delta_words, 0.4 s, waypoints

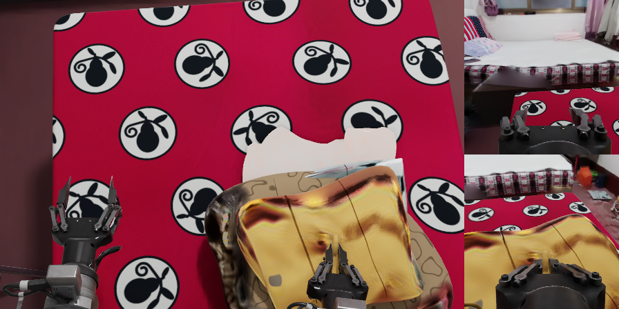R 170 1177 271, 8 58 81, 100 -1 -9, 10. L -233 1133 368, 0 32 95, 100 0 0, 67. Camera 1356, 0 94 35, 100 0 0

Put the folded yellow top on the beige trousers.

R left 1 up 1 tipaway 0 open 17 L right 0 tipaway 0 close 1
